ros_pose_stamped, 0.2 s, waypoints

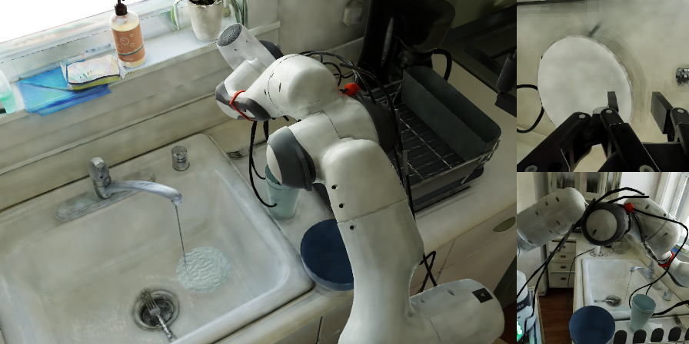R 614 -490 54, -21 -45 -86, 32 80 -50, 37. Camera -56 425 1071, 44 -51 -74, -76 -65 0
pose: {position: {x: 0.6144, y: -0.4900, z: 0.0541}, orientation: {x: -0.184, y: -0.948, z: 0.252, w: 0.063}}
gripper: {position: 0.0370}

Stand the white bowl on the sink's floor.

pose: {position: {x: 0.6241, y: -0.5059, z: 0.0319}, orientation: {x: -0.184, y: -0.949, z: 0.249, w: 0.051}}
gripper: {position: 0.0366}
